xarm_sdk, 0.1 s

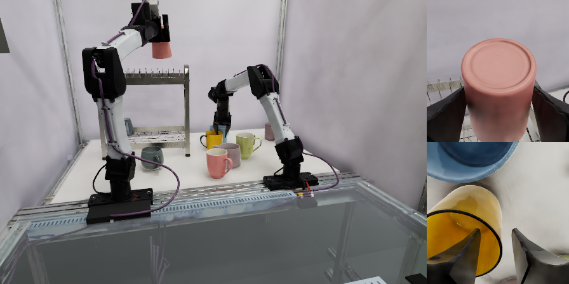R 440 -149 77, 36 -8 -93, -31 -95 -4, 37. L 410 137 544, 93 -31 19, -32 -95 1, 70. Camera -824 188 469, 92 -22 -31, -23 -97 0
right.set_servo_cartesian([439.8, -149.1, 77.4, -177.6, -21.3, -18.8])
right.set_gripper_position(345)
left.set_servo_cartesian([409.8, 137.2, 544.4, 1.5, -78.8, 159.9])
left.set_gripper_position(656)

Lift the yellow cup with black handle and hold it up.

right.set_servo_cartesian([435.6, -151.2, 74.5, -177.4, -21.0, -18.4])
right.set_gripper_position(266)
left.set_servo_cartesian([444.5, 127.0, 549.7, 0.2, -74.1, 161.2])
left.set_gripper_position(280)
